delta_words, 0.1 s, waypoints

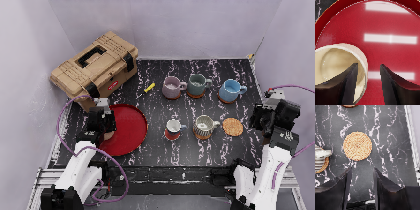R 396 722 363, 16 64 75, 98 0 -21, 35. L -255 863 420, 3 67 74, 99 -10 5, 34. Camera 947, -2 86 52, 100 2 0

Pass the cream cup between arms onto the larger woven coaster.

R near 1 tipaway 0 close 1 L left 1 down 6 away 2 ccw 1 close 1
